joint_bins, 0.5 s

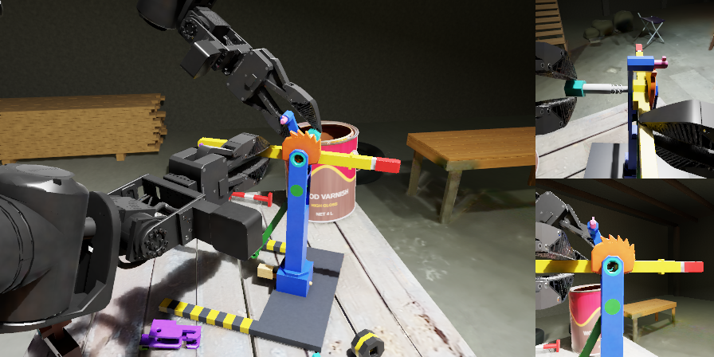R joints 114 -120 -82 -121 -157 -21 23, 516 -34 255, 70 71 1, 0 1 -100, 16. L joints 55 148 47 -109 39 26 -3, 608 29 262, 64 -43 -63, -56 30 -77, 21. Camera 424 -588 467, 16 90 -41, 99 -17 0

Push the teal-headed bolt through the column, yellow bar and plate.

128 128 128 128 128 128 128 0 128 130 130 126 131 132 130 0
